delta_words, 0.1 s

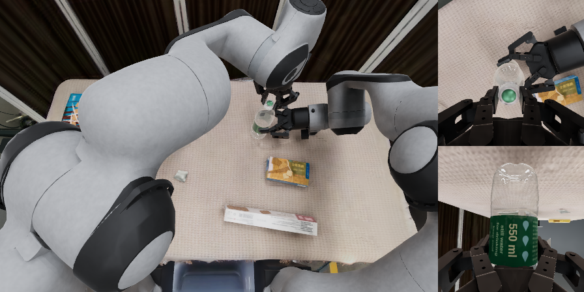R 163 756 396, -95 31 6, -6 0 -100, 57. L 165 626 397, 1 100 0, 87 -1 -50, 29. Camera 858, 1 93 37, 100 -1 0

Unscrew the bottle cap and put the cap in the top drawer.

R right 0 tipaway 0 close 15 L up 1 near 1 ccw 25 close 12
